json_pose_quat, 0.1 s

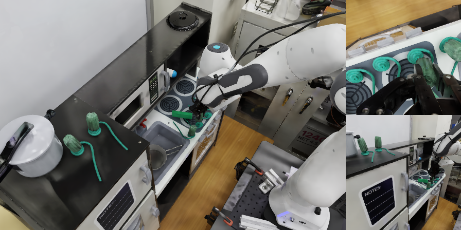R 457 -101 78, 3 9 -100, 36 93 10, 20. Camera 215 506 964, 31 -50 -81, -85 -53 0
{"arm": {"position": [0.457, -0.101, 0.078], "rotation": [0.009, 0.182, 0.982, 0.047], "gripper": 0.020}}

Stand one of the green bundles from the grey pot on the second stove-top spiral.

{"arm": {"position": [0.454, -0.101, 0.071], "rotation": [0.007, 0.183, 0.982, 0.047], "gripper": 0.000}}
